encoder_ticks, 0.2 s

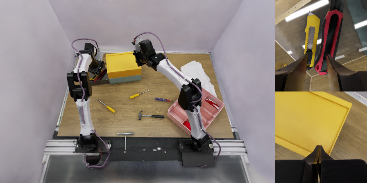R joints 35 129 123 -28 1 0, 508 47 197, 68 46 -58, 56 -83 0, 0. L joints 5 138 121 -55 9 25, 511 338 48, 31 -12 -94, -36 -93 0, 34. Camera -156 50 961, 49 -1 -87, 0 -100 1
2446,3515,3442,1727,2056,2043,0,2108,3618,3422,1425,2149,2328,34

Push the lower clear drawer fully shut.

2446,3515,3442,1727,2056,2043,0,2110,3599,3528,1312,2150,2329,33
